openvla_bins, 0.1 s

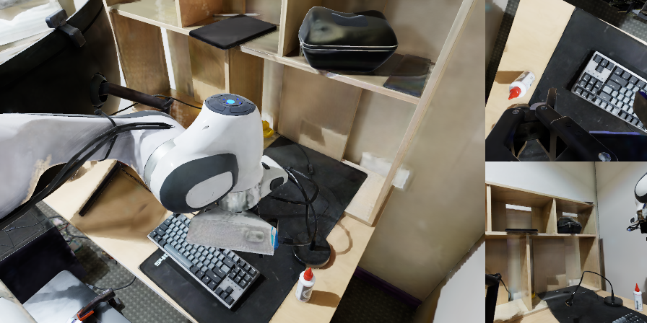R -2 182 650, 5 76 65, -97 -11 20, 79. Camera 886, 0 -74 -68

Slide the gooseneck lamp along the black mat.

136 129 135 129 119 126 213
